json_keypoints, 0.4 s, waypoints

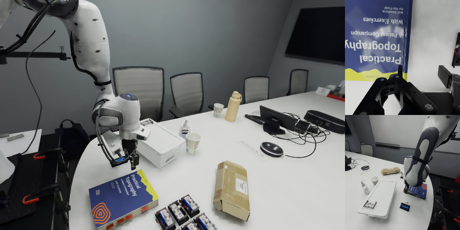R 462 -2 83, -1 1 -100, -10 99 1, 66. Camera 293 -611 664, 47 76 -45, 87 -49 8
{"arm": {"points": [462.6, -3.5, 202.9, 466.0, -45.4, 82.5, 457.2, 40.6, 83.4]}}

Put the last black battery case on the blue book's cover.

{"arm": {"points": [454.0, 111.5, 197.5, 456.9, 68.4, 77.5, 449.8, 154.3, 77.4]}}
